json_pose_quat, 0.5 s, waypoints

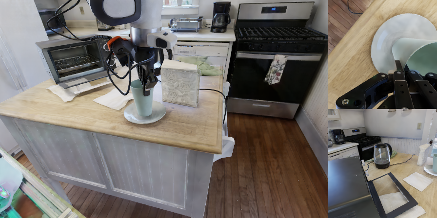R 444 -212 125, 3 11 -99, 53 84 11, 4. Camera 15 -555 408, 71 45 -55, 52 -85 -3
{"arm": {"position": [0.444, -0.212, 0.125], "rotation": [0.000, -0.275, -0.960, -0.059], "gripper": 0.004}}

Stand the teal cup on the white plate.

{"arm": {"position": [0.450, -0.211, 0.119], "rotation": [-0.017, -0.270, -0.961, -0.063], "gripper": 0.000}}
